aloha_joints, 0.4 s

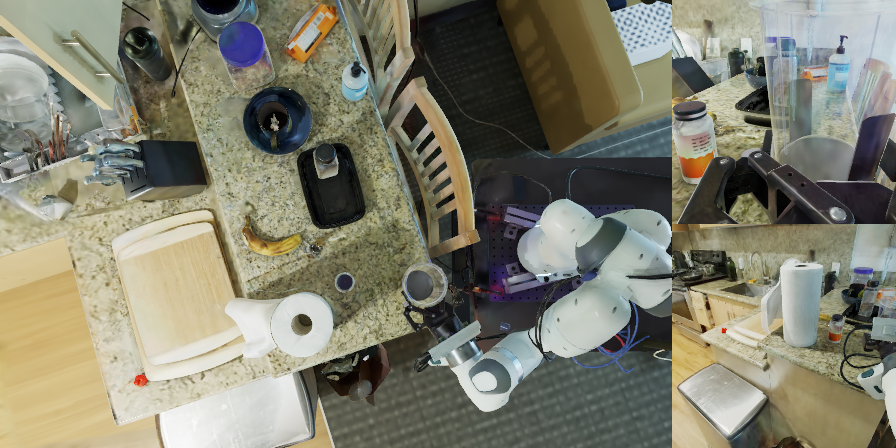R joints 50 1 2 -144 -71 82 -33, 411 101 113, 53 -84 -6, -85 -53 0, 82. Camera 620 136 1557, 0 -12 -99, -100 -1 1
[0.880, 0.024, 0.030, -2.510, -1.241, 1.434, -0.584, 0.94]

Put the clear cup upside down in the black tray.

[0.873, 0.041, 0.039, -2.496, -1.240, 1.427, -0.583, 0.48]
